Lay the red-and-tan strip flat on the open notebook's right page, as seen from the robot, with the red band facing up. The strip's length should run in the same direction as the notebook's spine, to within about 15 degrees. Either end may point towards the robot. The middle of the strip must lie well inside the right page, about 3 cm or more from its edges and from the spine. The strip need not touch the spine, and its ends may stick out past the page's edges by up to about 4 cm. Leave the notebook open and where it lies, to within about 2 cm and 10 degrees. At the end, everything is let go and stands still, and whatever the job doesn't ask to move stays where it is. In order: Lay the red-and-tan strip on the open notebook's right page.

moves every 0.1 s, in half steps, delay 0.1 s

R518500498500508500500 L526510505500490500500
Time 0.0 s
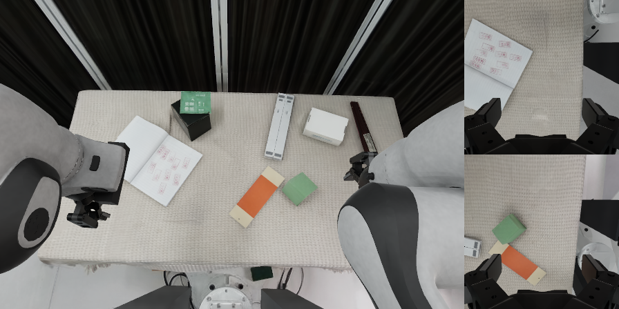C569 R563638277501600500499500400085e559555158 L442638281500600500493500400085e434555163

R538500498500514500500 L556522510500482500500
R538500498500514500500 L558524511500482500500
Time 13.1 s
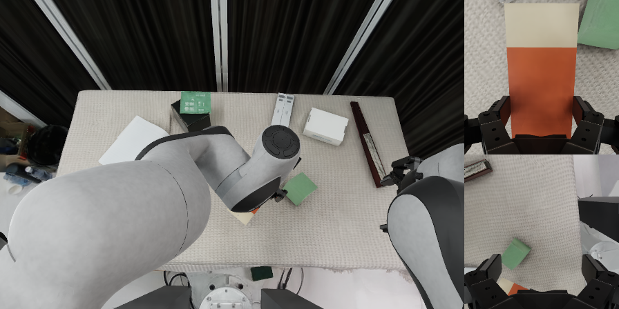C569 R579638275500600500479500402085e557555158 L521694298499600499577500436064e455558237

L243522574501488502490e444478481
L300510548503492501490e454480479
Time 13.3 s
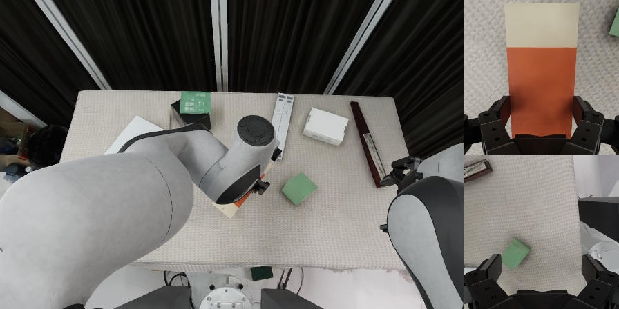C569 R579638275500600500479500402085e557555158 L507697304499600498579499438064e452558237

L291504527504490500490e452476468
L297498505504490500490e454474460
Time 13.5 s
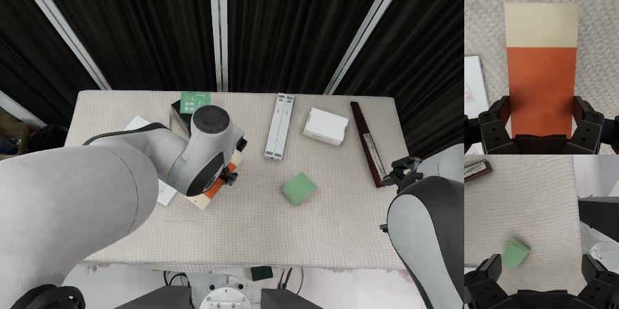C569 R579638275500600500479500402085e557555158 L485699310499600497581500441064e447556236

L289496493505488497490e454474456
L302494483505488497490e457476456
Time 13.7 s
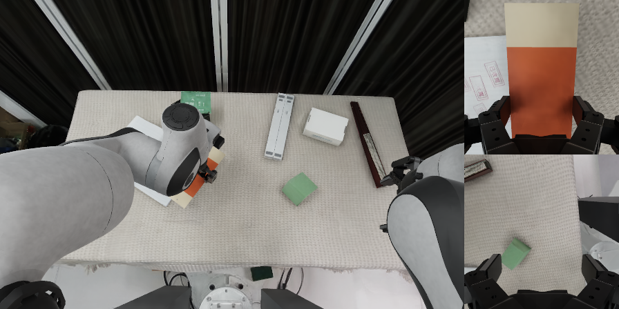C569 R579638275500600500479500402085e557555158 L469700311499600497583499444064e444555235

L354492480506492499490e467480462
L423492482504496500490e482486471
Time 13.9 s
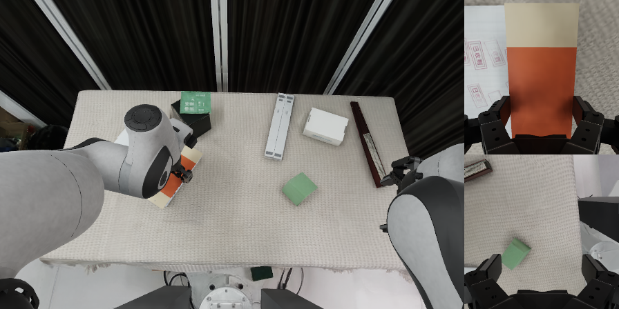C569 R579638275500600500479500402085e557555158 L457700310500600498584499446064e441554233

L478492488
L509492495
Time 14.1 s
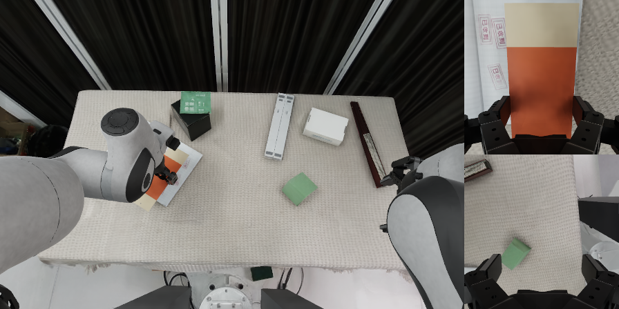C569 R579638275500600500479500402085e557555158 L450700309500600498585500448064e440553231

L512494500
L509496499
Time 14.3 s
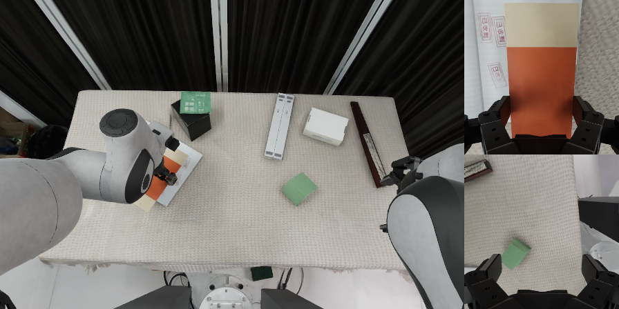C569 R579638275500600500479500402085e557555158 L450699308500600498585500448064e440553231

L507496500
L506496499
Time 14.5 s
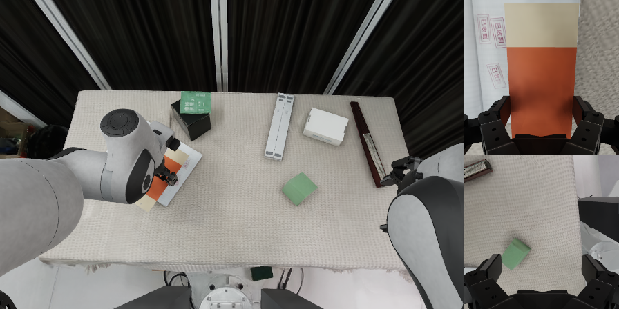C569 R579638275500600500479500402085e557555158 L450699309500600499585500447064e440553231

L503496498
L501498497
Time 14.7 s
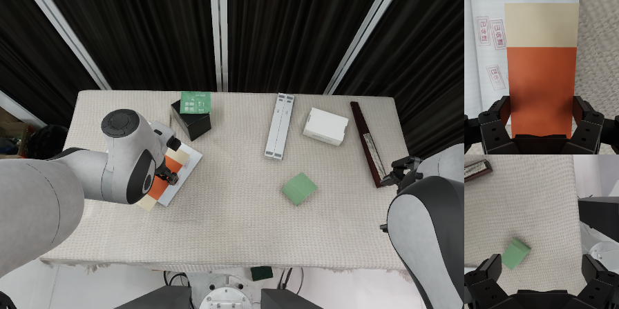C569 R579638275500600500479500402085e557555158 L451699309500600499585500447064e440553231

hold
hold
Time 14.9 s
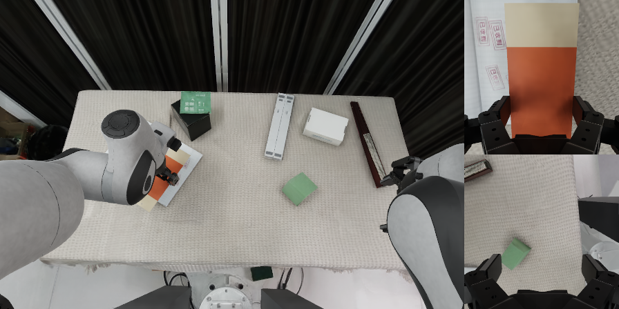C569 R579638275500600500479500402085e557555158 L451699309500600500585500447064e440553230

hold
hold
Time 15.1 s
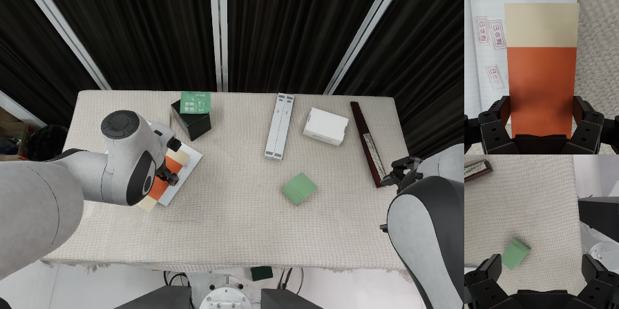C569 R579638275500600500479500402085e557555158 L451699308500600500585500447064e440553230

hold
L499518524
L498532543
L499536545
L498554546
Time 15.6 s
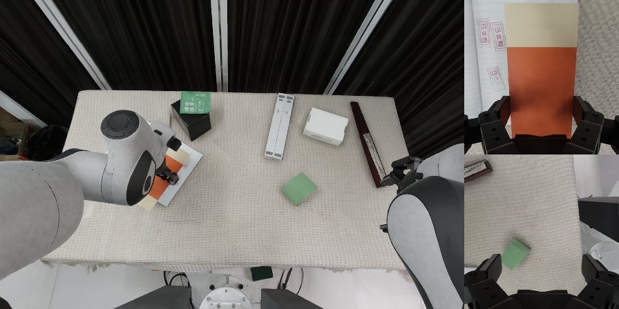C569 R579638275500600500479500402085e557555158 L451699309500600501585500447064e440553230

L497566544
L496570543
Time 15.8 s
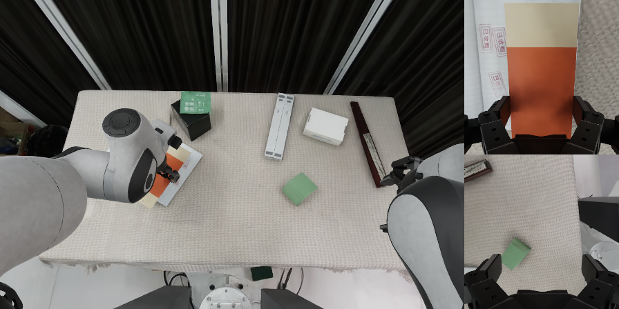C569 R579638275500600500479500402085e557555158 L451700311500600501585500447064e440554233

L495568538
L496558535
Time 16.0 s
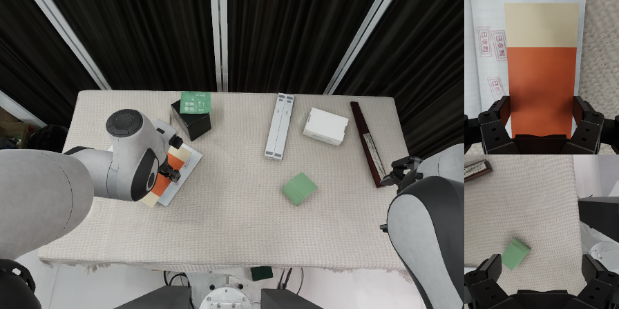C569 R579638275500600500479500402085e557555158 L451704313500600501585500447064e441556237

L496550531
L495544526
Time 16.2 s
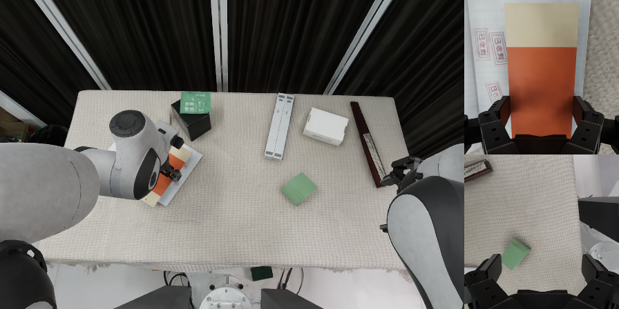C569 R579638275500600500479500402085e557555158 L451706314500600501585500447064e441557239

L494542525
L496540524
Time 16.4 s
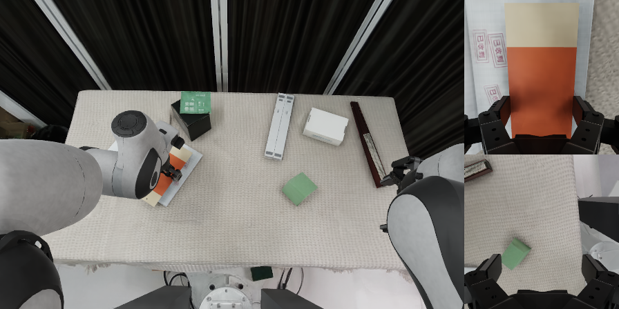C569 R579638275500600500479500402085e557555158 L451708314500600500585500447064e441558241

L495538522
L495538522
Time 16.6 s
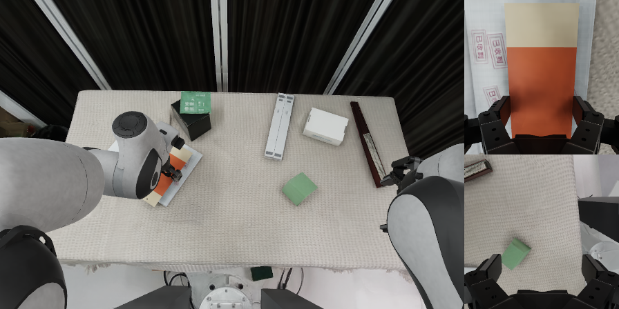C569 R579638275500600500479500402085e557555158 L451709314500600501585500447064e441559242

L495536522
L495534522
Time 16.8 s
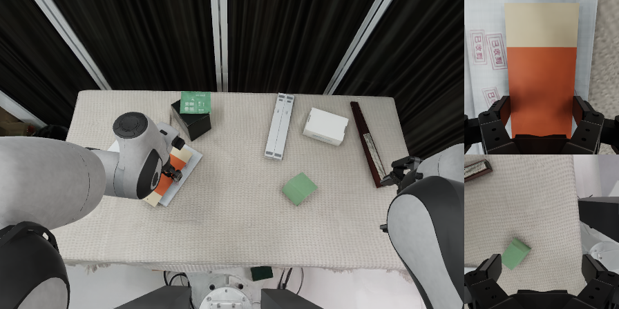C569 R579638275500600500479500402085e557555158 L451710314500600500585500447064e441559243

L496530521
L495528519
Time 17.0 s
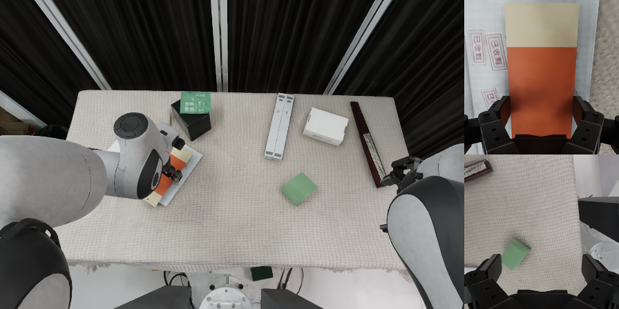C569 R579638275500600500479500402085e557555158 L451711314500600500585500447064e442560243

L495526519
L495524519
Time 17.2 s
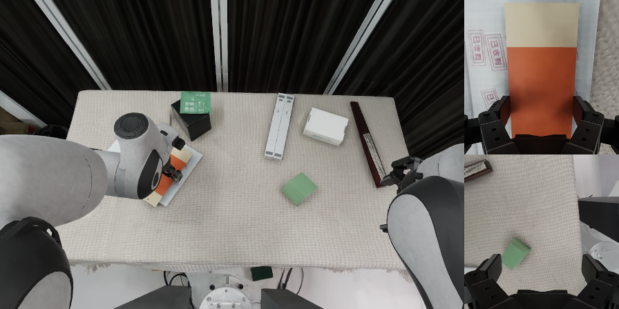C569 R579638275500600500479500402085e557555158 L451711315500600500585500447064e442560243

L495524519
L496524517
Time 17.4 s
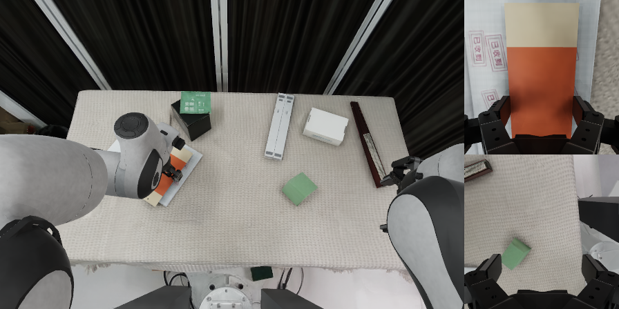C569 R579638275500600500479500402085e557555158 L451711315500600500585500447064e442560244

L497520514
L498512508
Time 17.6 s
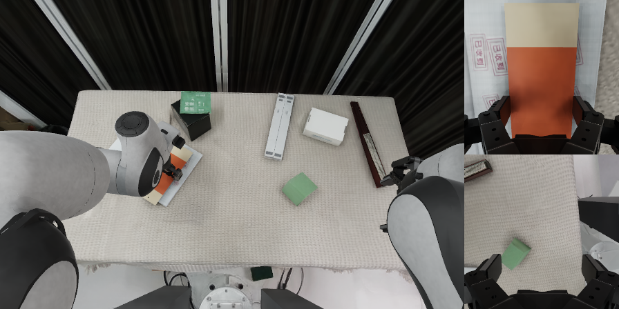C569 R579638275500600500479500402085e557555158 L451713316500600500585500447064e442561246

L499504503
L500496500
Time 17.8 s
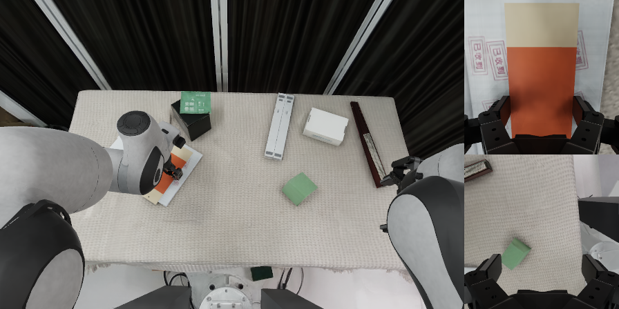C569 R579638275500600500479500402085e557555158 L451715317500600499585500447064e442563248

L500492496
L500494496
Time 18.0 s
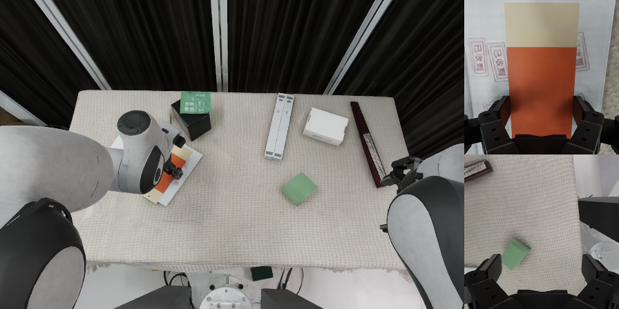C569 R579638275500600500479500402085e557555158 L451715318500600500585500447064e442563248

L500494496
L501494494
L501494494
L501494494
L501494494
L501494494
L501492494500500500521
L501490494500500500521
